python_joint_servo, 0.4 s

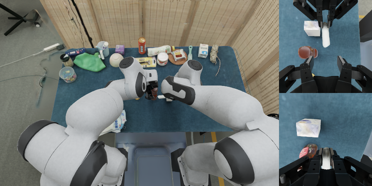R joints 5 -15 13 -158 25 143 36, 364 -114 162, -2 20 -98, -100 -10 0, 13. L joints -22 -17 -7 -153 -35 142 41, 360 0 215, 0 -37 -93, -100 -4 2, 50. Camera -45 53 1088, 42 2 -91, 0 -100 -2
right.servo_j([0.080, -0.270, 0.232, -2.763, 0.435, 2.501, 0.632])
right.gripper.move(0.013)
left.servo_j([-0.384, -0.292, -0.116, -2.676, -0.619, 2.478, 0.718])
left.gripper.move(0.050)

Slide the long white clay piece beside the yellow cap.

right.servo_j([0.097, -0.318, 0.274, -2.789, 0.457, 2.504, 0.755])
right.gripper.move(0.000)
left.servo_j([-0.429, -0.336, -0.089, -2.706, -0.720, 2.486, 0.801])
